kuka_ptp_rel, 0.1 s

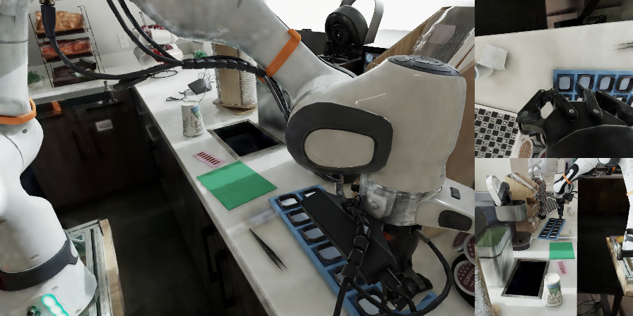R joints -16 22 -21 -116 10 135 -35, 480 -354 44, -2 -1 -100, 15 99 -1, 52. Camera 193 -551 468, 34 80 -49, 89 -44 -9

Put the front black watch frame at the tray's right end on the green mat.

GRIP(51.7)
